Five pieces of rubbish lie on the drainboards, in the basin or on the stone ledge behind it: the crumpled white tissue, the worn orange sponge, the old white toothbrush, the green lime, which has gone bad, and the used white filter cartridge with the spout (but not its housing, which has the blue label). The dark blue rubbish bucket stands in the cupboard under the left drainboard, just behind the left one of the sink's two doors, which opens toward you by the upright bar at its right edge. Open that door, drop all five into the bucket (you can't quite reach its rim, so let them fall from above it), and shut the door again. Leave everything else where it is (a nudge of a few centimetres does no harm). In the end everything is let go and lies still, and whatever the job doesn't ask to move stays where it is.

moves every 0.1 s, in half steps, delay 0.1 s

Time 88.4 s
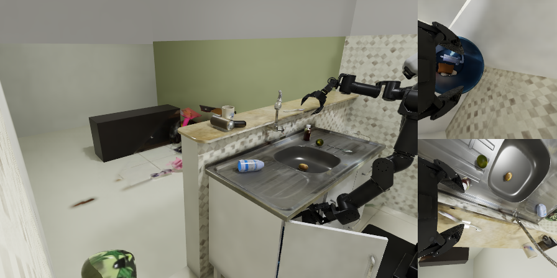C521 R670609678436577503433443548092e790570641 L604736525429562533530485594093e696625492

R478466564440560520500e464480494
R487480554438560516500e464480491
R495494540439556511500e467480491
R501506520442548506500e470480491
R504512507452538501500e473482491
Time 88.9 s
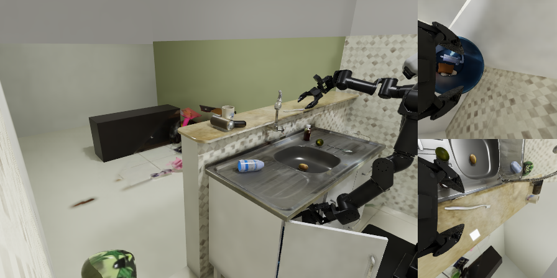C521 R666605690426568499478477595092e782565639 L604736525429562533530485594093e696625492

R503510497463526501500e479486493
R503504494477514501500e487492496
R503502500490506499500e494496497
hold
hold
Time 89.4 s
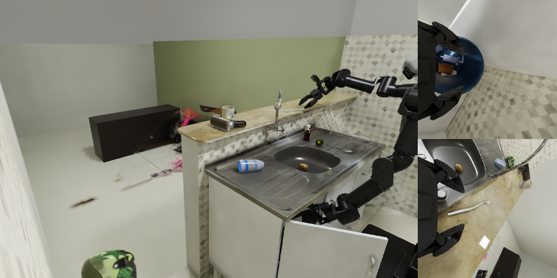C521 R667607690426567496495500600092e778563638 L604736525429562533530485594093e696625492

hold
hold
L506498500501500501500e504502498
L518496498506502503500e515504487
L537494493511506503500e530508471
L556490484516510504500e547508454
